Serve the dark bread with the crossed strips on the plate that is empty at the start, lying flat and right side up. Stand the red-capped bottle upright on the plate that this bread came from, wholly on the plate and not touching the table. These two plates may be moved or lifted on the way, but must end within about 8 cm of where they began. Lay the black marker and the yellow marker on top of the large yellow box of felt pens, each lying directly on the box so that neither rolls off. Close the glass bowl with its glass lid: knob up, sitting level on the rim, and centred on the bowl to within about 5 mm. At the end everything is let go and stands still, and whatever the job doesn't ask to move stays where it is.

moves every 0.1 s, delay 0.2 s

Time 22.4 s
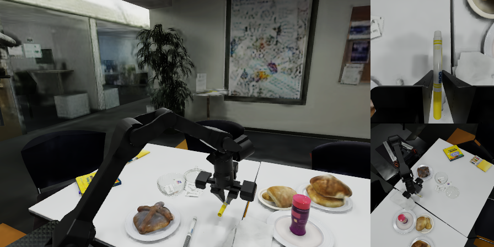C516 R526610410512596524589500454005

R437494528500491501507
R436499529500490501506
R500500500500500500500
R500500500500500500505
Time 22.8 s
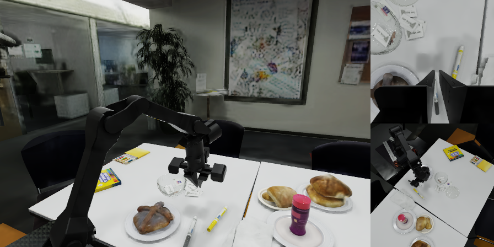C516 R502606422508597525593501464002

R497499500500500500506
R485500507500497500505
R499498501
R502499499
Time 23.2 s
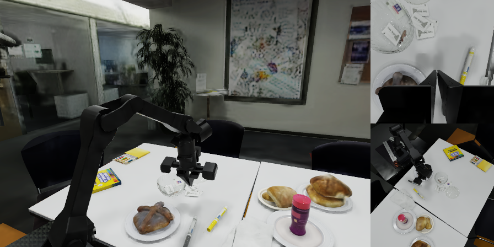C516 R501606422507597525593502464002

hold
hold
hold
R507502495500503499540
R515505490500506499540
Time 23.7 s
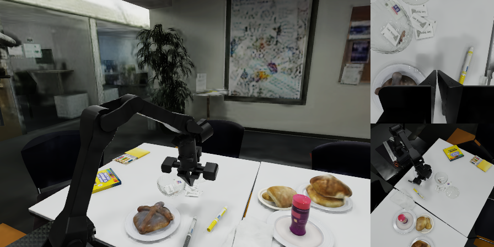C516 R502606421508597525593501464002

R525510481500511500528
R532512476500514500506
R535514474500516500500
R534513475500515499500
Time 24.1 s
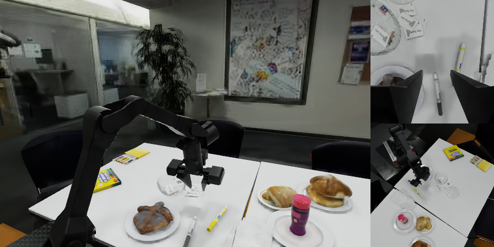C516 R511609415512596524588501453045

R526509482500511499500
R518506487500507500500
R508503494500503500500
R503502498
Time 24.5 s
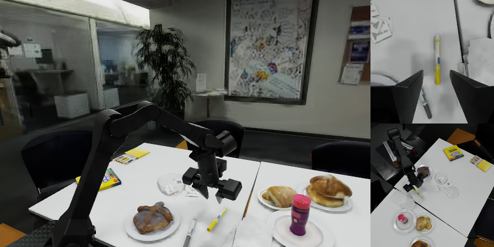C516 R521612407517596521579499439044

hold
hold
hold
hold
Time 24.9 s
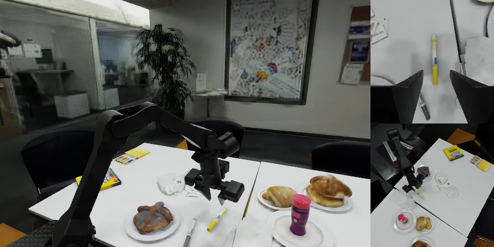C516 R521613406517596521579499439044

R502512503500500500486
R504522506500499500486
R505534508500498501500
R505538509500497501506
R504530508
R503522505
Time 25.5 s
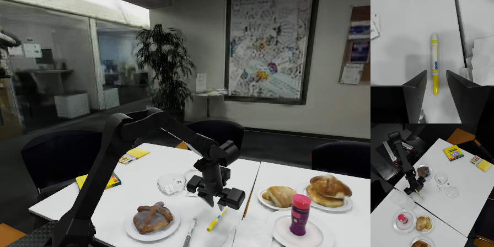C516 R524625409516596521580500440031

R503514504
R503512503
R501508501500500500477
R500503501500500500477
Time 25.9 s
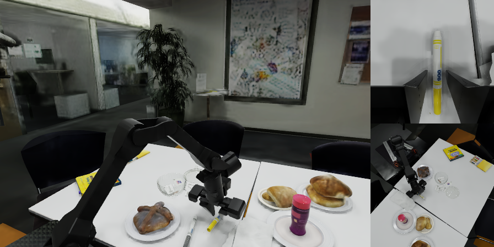C516 R524632411516596521581500441030

R499495503501499499489
R499498500500500499495
R499500499500500500495
R500500500500500500495
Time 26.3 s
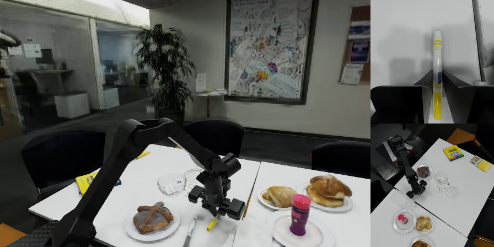C516 R524632411516596522581500441012

hold
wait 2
R499488499
R499476498
R496461499
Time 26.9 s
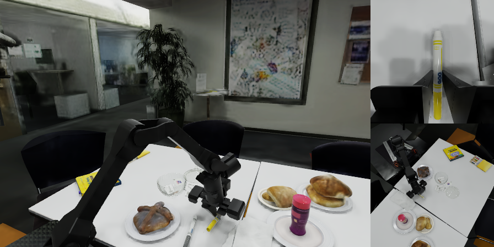C516 R524631411516596521581500441012

R493452499
R478450506500497500490
R464453514500494500490
R448470523500491500490
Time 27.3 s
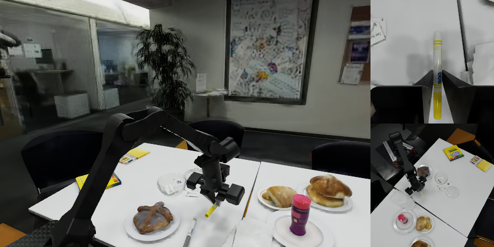C516 R521613411516596522581500442012

R440485527500489501490
R435496528499487501490
R435500529499486500490
R435501529500486500490
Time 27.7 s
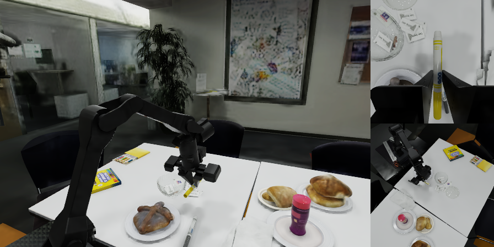C516 R498604423512596524589500455012

R435500529500486500490
R435499529500485500490
R435500528500485500490
R435499529500485500490
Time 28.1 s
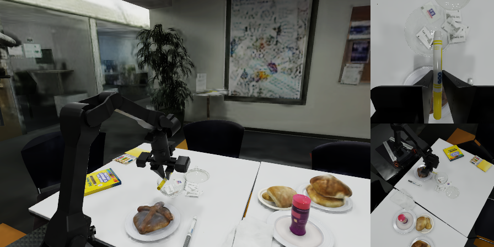C516 R473605436507596525597500474012

R435499529500485500490
R435499529500486500490
R435499529500487500490
R435499529500487500490
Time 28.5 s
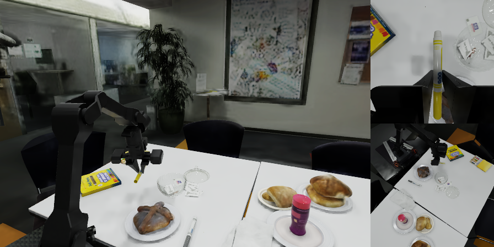C516 R447604448501596526600500495012

R435499529501488500490
R435499528501489500490
R435498529500490500490
R436500529500491500490
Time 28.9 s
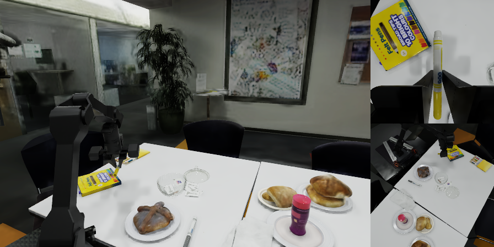C516 R422604461497596527599500511012

R436503528500492500490
R447515525501494500490
R458525522501497500490
R474527515
